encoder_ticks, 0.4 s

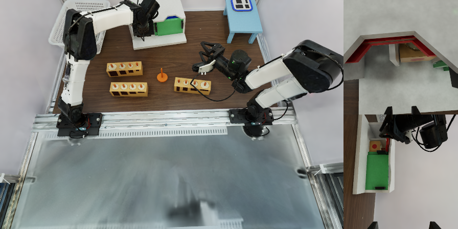R joints 42 77 8 68 3 -89, 264 -176 170, 78 63 -2, 1 1 100, 49. L joints -41 132 114 -46 -26 -39, 463 104 91, 57 9 -81, 10 -99 -4, 17. Camera -291 -23 746, 39 -1 -92, -3 -100 0
2525,2919,2139,2822,2080,1034,49,1585,3555,3341,1523,1750,1599,17

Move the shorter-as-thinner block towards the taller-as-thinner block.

2525,2919,2139,2822,2080,1034,50,1551,3475,3245,1539,1712,1540,18
